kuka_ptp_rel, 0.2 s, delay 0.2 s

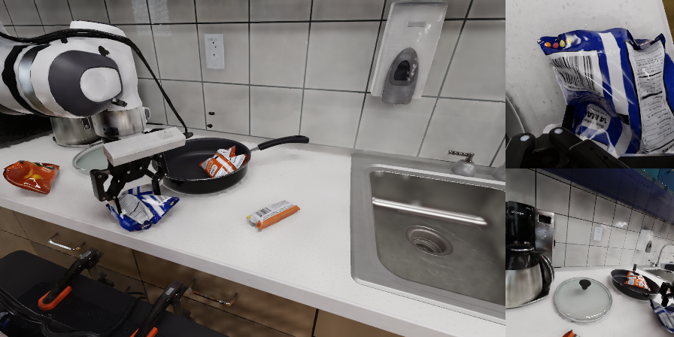R joints 5 -2 7 -165 4 162 -64, 342 67 34, -1 1 -100, -93 35 2, 85. Camera 9 -328 361, 83 31 -47, 35 -94 0

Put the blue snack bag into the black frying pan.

PTP_REL {A1 0.01, A2 0.03, A3 -0.01, A4 0.02, A5 0.06, A6 0.02, A7 -0.01}
GRIP(43.2)
